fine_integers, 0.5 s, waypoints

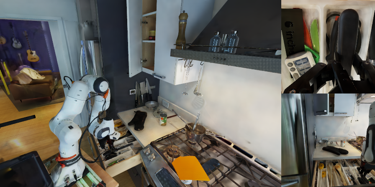R 323 23 -67, 1 0 -100, 34 94 0, 27. Camera -207 -775 867, 70 60 -38, 65 -76 0
32297,2289,-6736,5420,30887,22,2710

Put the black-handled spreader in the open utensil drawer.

32735,2254,-9479,5313,30973,-96,4589
